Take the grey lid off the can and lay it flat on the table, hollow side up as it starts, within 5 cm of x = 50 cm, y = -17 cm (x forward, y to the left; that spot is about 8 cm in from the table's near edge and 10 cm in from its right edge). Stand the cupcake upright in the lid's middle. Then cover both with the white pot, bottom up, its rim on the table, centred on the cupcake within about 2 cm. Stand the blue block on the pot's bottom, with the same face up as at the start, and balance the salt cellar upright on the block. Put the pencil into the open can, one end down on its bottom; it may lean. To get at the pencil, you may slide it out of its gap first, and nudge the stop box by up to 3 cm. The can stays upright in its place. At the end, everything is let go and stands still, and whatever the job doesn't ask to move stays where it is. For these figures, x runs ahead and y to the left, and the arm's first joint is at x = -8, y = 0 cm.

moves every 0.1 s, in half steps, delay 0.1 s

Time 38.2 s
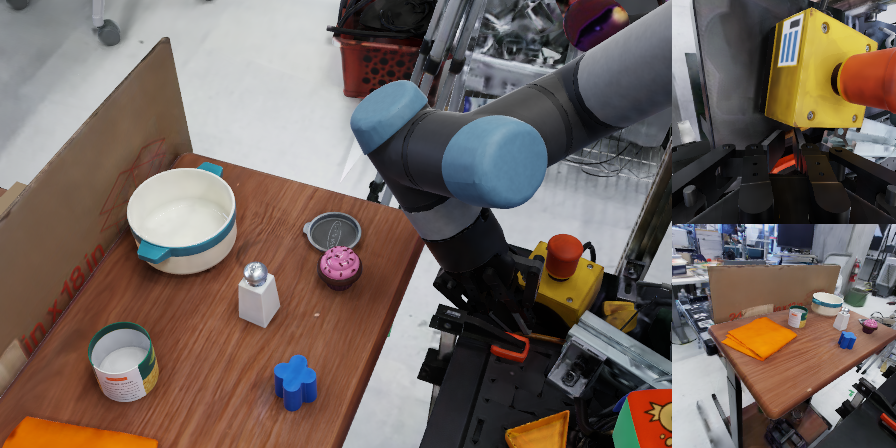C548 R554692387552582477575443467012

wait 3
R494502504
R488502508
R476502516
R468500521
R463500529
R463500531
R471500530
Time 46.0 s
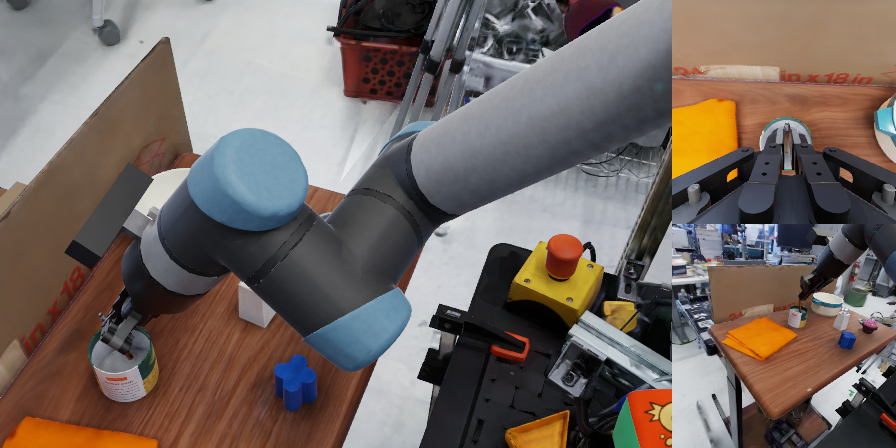C548 R450671371448584517532500595005

R500530500
R500528498
R502518498
R502510498
R500504500500500500514
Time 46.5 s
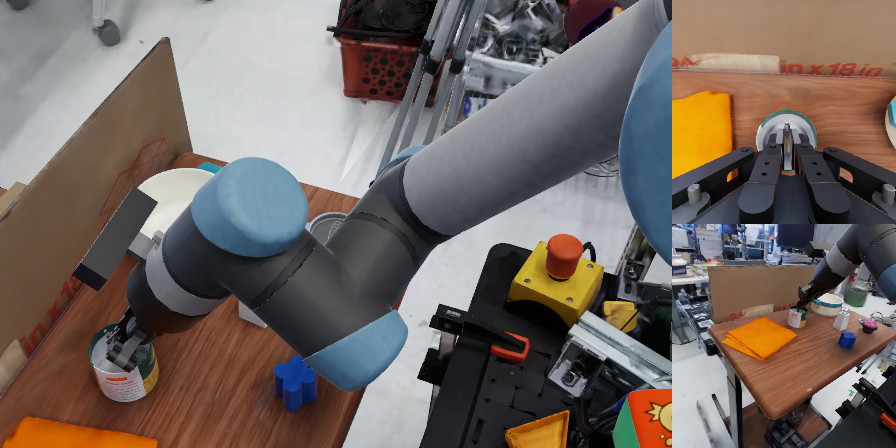C548 R450675371448584517532500595005

R500502500500500500512
R500502500500500500512
hold
hold
hold
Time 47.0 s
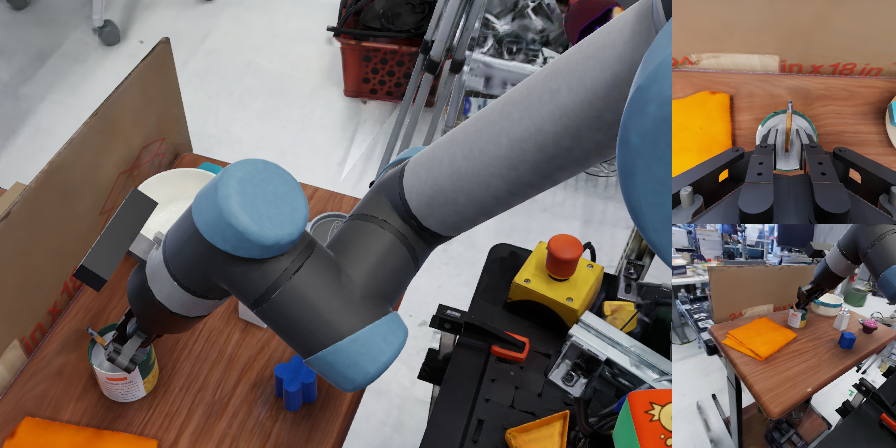C548 R450675371448584517532500595017

R502486502500500496500
R504472502498500494500
R536452521494500484512
R565446539492500478512
R603452566491500470521
